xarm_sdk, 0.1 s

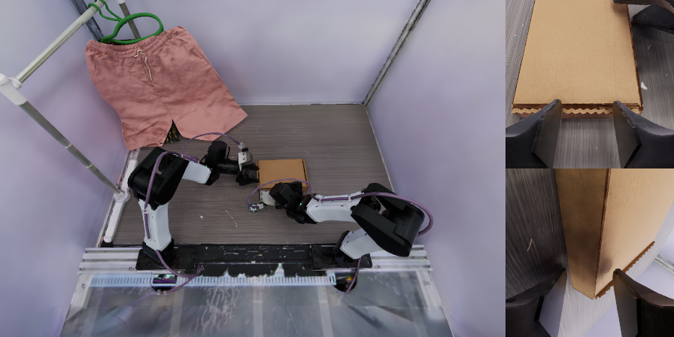R 259 -168 28, 71 1 -70, 70 5 71, 43. L 317 -18 50, 3 -96 -27, -100 -4 1, 51. Camera -116 -7 855, 49 1 -87, -1 -100 -1
right.set_servo_cartesian([259.1, -167.9, 28.5, 134.4, 1.6, 92.5])
right.set_gripper_position(409)
left.set_servo_cartesian([317.1, -17.5, 49.7, 178.7, -74.3, -86.7])
left.set_gripper_position(481)

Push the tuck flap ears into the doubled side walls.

right.set_servo_cartesian([262.5, -165.1, 33.6, 132.8, 0.8, 92.5])
right.set_gripper_position(412)
left.set_servo_cartesian([317.5, -18.7, 51.6, 179.9, -74.7, -87.7])
left.set_gripper_position(473)
